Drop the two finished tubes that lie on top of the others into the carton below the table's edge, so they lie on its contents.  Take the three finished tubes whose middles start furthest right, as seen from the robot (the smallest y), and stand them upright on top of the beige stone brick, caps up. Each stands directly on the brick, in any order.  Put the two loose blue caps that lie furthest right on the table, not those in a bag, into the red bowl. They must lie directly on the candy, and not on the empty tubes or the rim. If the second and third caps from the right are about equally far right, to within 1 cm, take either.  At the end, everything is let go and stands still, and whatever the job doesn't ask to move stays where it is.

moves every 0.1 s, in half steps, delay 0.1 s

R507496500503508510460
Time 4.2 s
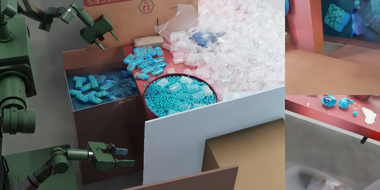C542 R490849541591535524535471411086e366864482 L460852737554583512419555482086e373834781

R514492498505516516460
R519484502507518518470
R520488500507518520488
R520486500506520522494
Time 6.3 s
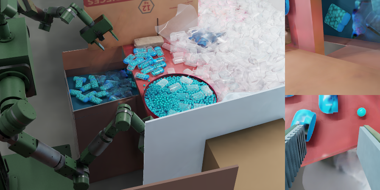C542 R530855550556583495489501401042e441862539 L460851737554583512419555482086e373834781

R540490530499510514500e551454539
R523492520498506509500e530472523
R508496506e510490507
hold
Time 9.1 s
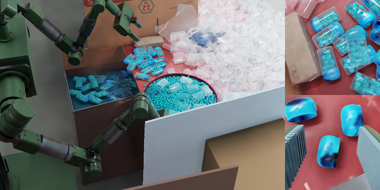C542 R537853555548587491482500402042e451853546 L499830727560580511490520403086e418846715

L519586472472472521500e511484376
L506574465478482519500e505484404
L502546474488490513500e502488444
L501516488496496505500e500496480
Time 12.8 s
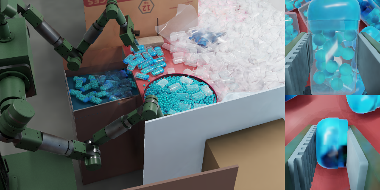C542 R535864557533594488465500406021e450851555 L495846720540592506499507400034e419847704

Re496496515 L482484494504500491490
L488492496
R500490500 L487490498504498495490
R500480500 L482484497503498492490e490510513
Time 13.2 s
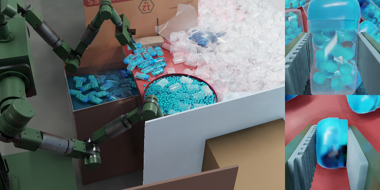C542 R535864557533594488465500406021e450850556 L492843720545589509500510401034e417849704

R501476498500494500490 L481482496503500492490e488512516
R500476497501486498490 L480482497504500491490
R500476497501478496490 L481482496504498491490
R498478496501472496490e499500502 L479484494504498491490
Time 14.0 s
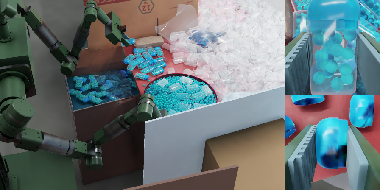C542 R535854556539592499494502400021e452849554 L484835717556581515504516401034e413853704

hold
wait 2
L494512498500502500490e489510494
L480542493497504500490e458534473
L461578488496506499490e417560447
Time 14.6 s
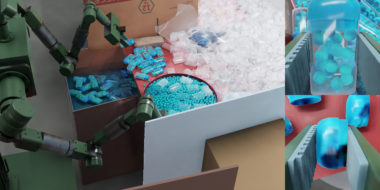C542 R535854556539592499494501400021e452849553 L482837717556582515503516401034e409856702

L437604487495504496490e380574427
L415614493e355570416
L399612504499498502490e351554412
L396596512502494504490e360534417
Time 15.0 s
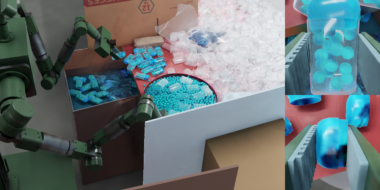C542 R535854556539592499494501400021e452849554 L469858716558580512500514401034e386868688

L409570514504494505490e390516437
L440544510e432506461
L475518504e472502484
L496504499
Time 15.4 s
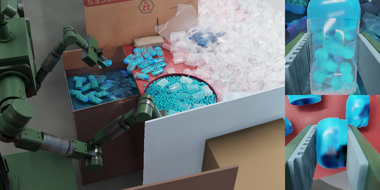C542 R535854556539592499494501400021e452849554 L453871718556582515503516401034e365872677

hold
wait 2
R505492516500496497490e503498500
R513472562502484491490e510494497
R518454616504470485490e519486494
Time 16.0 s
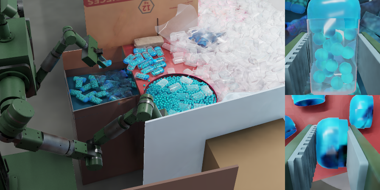C542 R536853559540592500497502400021e453849553 L453871718556582515503516401034e365872676

R510446656503460482490e529480492
R490454673501456486490e533474490
R470470676499454492490e538470489
R453490652497458498490e536470489
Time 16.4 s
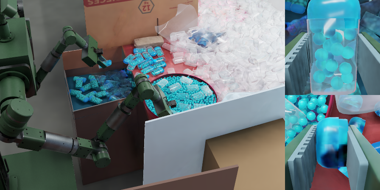C542 R535844594547587516527503404021e458845552 L453871718556582515503516401034e365872676

R446506622496464502490e531474488
R453516585495472504490e526478489
R471514546496484502490e513488492
R489504514e505496496
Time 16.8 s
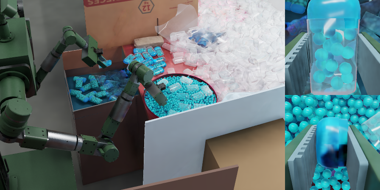C542 R525845617541588524550501413021e464840550 L453871718556582515503516401034e365872676

hold
hold
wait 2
R500510500 L500508500
R500520500 L500516500
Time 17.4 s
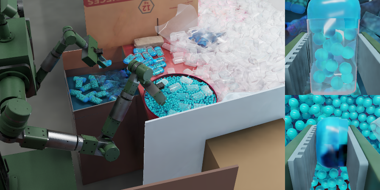C542 R524846618541588524551500414021e464840549 L453871718556581515503516401034e364873677

R500526500 L497518500e471516548
R500526500 L497520500e467520563
R498514499499500502521 L499512502502500501515
R500504500499500502520e493504510 L499502502502500501515
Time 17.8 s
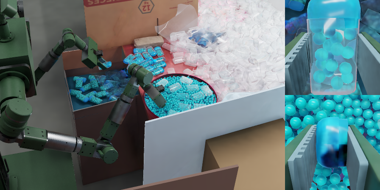C542 R524850618541588524551501414026e463842549 L453874718556581515504516401037e359875683

R500500500500500500509e493504510 L500500500500500500508
hold
hold
hold
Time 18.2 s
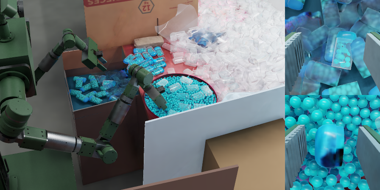C542 R525850618541588524550500413041e462843549 L453874718556581515504516401048e359875684

L500488500500500500534
L500478500500500500534
L502484501500500500518e512504537
L503486500500506503500e519506552
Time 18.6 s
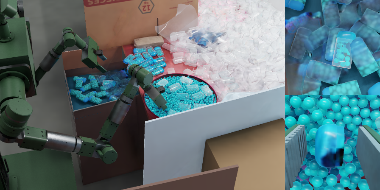C542 R525850618541588524550500413041e462843549 L452872718555582515504516401082e362875685

L503482500501512506500
Re490506513 L504482501500508503500
Re489506514 L504484501499510504500
L503484500500514507500e539494535
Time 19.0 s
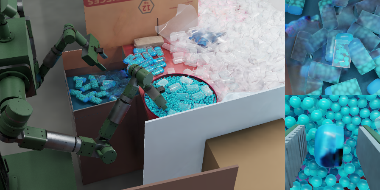C542 R525850618541588524550500414041e461843550 L453869717554584511497516401083e367875692

L504482501501512506500e538494536
L504486501499510504500
R501488498 L506482499500516507500
R500476500 L506476499499522512500
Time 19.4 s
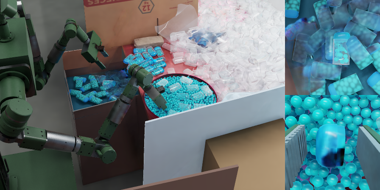C542 R524850618541588524550500413041e461843551 L453866717551586506486515402083e375873698

R500484500e497496518 L504482501498514506500
R500484500e494496518 L506482499499514504500
R498476499 L506478499500520510500
R500482500 L507482500501512506500
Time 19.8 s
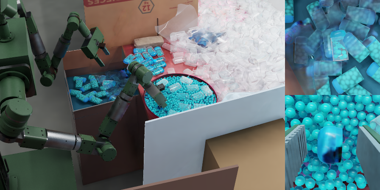C542 R524846617541588524550500413041e461842553 L454862717545589499472513405083e384870702

R500496500 L503494500
hold
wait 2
R510498487500504500500e499500502
R535492454501514498500e497502500
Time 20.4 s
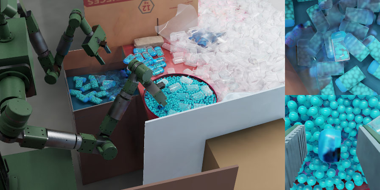C542 R525844617541588523550500413041e462841554 L455860717544590498469513406083e388868704

R560492407503526500500e495506496
R572498364502538504500e495508494
R572512329500546507500e494508491
R555526314498546509500e494510488
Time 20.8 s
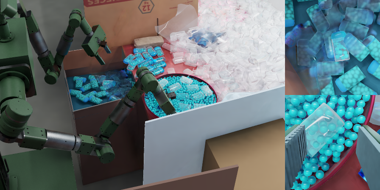C542 R537843595544588515530501405041e461842553 L455860717544590498469513406083e388869704

R533540307498546513500e492510487
R510546327497540518500e496508489
R496544362498532516500e497506490
R492528421500518510500e496504495
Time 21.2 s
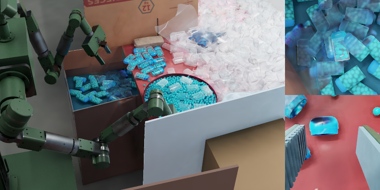C542 R544851556538593500498501400041e460844551 L455860717544590498469513406083e388869704

R494512471499506504500e498502499
R499504494
hold
hold
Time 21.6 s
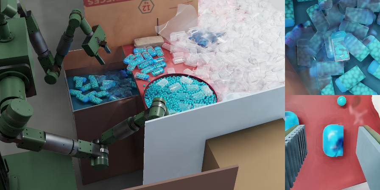C542 R543854549535594497493500400041e460844550 L455860717544590498469513406083e389868704

hold
L521496496e516492505
L570482483499504502500e550476513
L623464470500506500500e589452522
L648452464500506500500e604436525
L649446462e605424527
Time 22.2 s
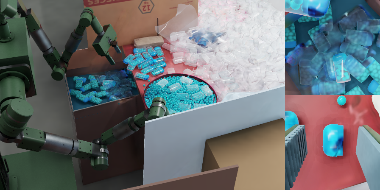C542 R543854549535594497493500400041e459844550 L473856712542591496467511406083e400862707

L623450470e588430523
L576466482e555452514
L528482493e524478505
L506496499
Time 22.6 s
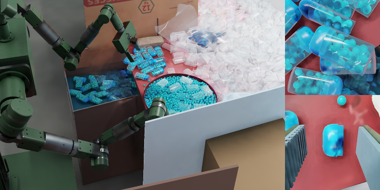C542 R543854549535594497493500400041e459844550 L494848707542590496466512407083e415850711

hold
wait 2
R500506500 L498506499500514507500
R500514500 L498512499499528514500
R501518498500502500500 L497512500500532517500
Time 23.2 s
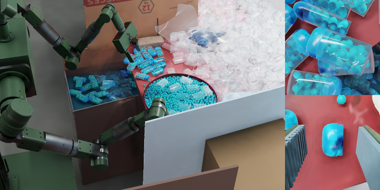C542 R543855549534594497493500400041e459845550 L494849706539592492458510410083e416849713

R501518498 L497510500500532517500
R500516500 L500510500499530514500e515474546
R500516500 L500512500498530513500e511474551
R500518500 L498518503498520509500
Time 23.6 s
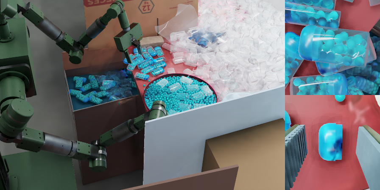C542 R543858548535594497492499400041e457846550 L493852706524596484437503423083e420844719

R500518500 L499520502499510504500
R500516500e489504512 L500524500
R500518500e489506512 L500526500e487506528
R499516502 L500520500e488502533
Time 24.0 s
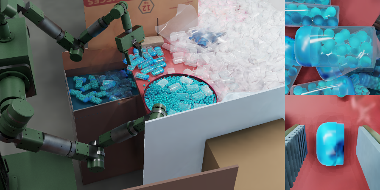C542 R543862548535594497492500400041e456848550 L493856706520596482431501427083e419843723

R499512502 L499514504
R500506500500500500470 L499508502502500501463
R500502500502500501470 L500502500502500501463
R500500500502502501485 L500500500500500500477
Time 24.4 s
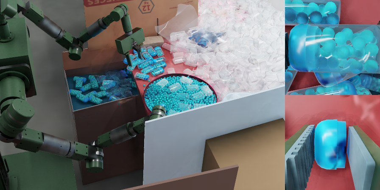C542 R543864548535594497492500400024e454849551 L493858707520596482431501428069e418844727

R500500500500502500490 L500500500500500500478
R500500500500500500490 L500500500500500500478
R500500500500500500490
L500488500
L500478500
